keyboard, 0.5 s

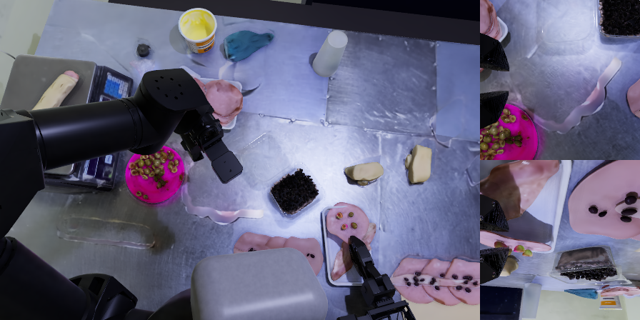R 310 949 41, -22 44 87, -10 -90 43, 19. L -82 795 250, 0 100 0, -83 0 -55, 24. Camera 991, 0 96 28, 100 0 0

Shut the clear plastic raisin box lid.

R> d5 r11 s22 k6 l2 z5
